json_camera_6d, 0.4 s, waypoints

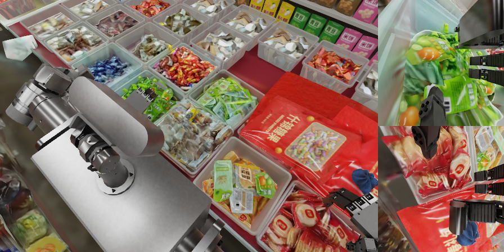R 491 306 705, -1 56 83, -8 83 -56, 103, tips -59 -38 150, -92 -154 147, -69 -176 144, -6 -90 65. L -222 -92 1145, -6 29 96, 19 -94 29, 79, tips -57 71 137, -76 159 130, -54 186 130, -11 105 32. Camera 1009, 0 -54 -84
{"right": {"position": [0.491, 0.306, 0.705], "rotation": [0.997, 0.073, -0.040, -0.083, 0.827, -0.556], "gripper": 0.103, "thumb": [-0.059, -0.038, 0.150], "index": [-0.092, -0.154, 0.147], "middle": [-0.069, -0.176, 0.144], "ring": [-0.006, -0.090, 0.065]}, "left": {"position": [-0.222, -0.092, 1.145], "rotation": [-0.980, -0.199, -0.006, 0.188, -0.937, 0.294], "gripper": 0.079, "thumb": [-0.057, 0.071, 0.137], "index": [-0.076, 0.159, 0.130], "middle": [-0.054, 0.186, 0.130], "ring": [-0.011, 0.105, 0.032]}}

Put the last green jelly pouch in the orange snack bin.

{"right": {"position": [0.488, 0.306, 0.705], "rotation": [0.997, 0.064, -0.043, -0.077, 0.830, -0.553], "gripper": 0.105, "thumb": [-0.059, -0.039, 0.150], "index": [-0.092, -0.154, 0.147], "middle": [-0.069, -0.175, 0.144], "ring": [-0.006, -0.090, 0.065]}, "left": {"position": [-0.212, -0.120, 1.151], "rotation": [-0.984, -0.177, -0.013, 0.165, -0.938, 0.304], "gripper": 0.124, "thumb": [-0.059, 0.057, 0.143], "index": [-0.086, 0.178, 0.129], "middle": [-0.065, 0.206, 0.125], "ring": [-0.011, 0.105, 0.032]}}
